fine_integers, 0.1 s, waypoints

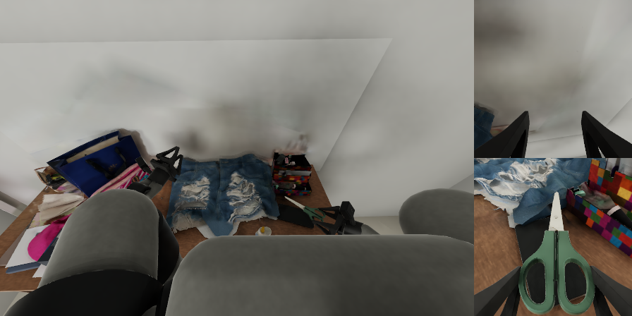R 343 -247 65, 56 75 -36, 80 -60 1, 58. L 507 279 245, 91 -39 13, -14 0 99, 46. Base. Camera 62 60 679, 69 0 -72, 0 -100 -1
34260,-24734,6528,-20026,-10061,-13853,5775,50683,27940,24458,12936,8034,9889,4563,0,0,0

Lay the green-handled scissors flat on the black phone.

34880,-25010,5583,-20026,-10061,-13853,1674,50699,27932,24464,12948,7996,9917,4750,0,0,5
